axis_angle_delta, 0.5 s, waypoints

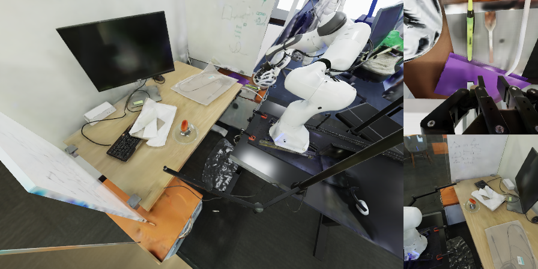R 365 -583 3, 46 2 -89, -5 100 -1, 27. Camera 119 695 801, 31 -48 -82, -83 -55 0

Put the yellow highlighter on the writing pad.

position: 0.1 -0.2 -0.1; rotation: -0.53 -0.66 0.53 0.3; gripper: 2.6
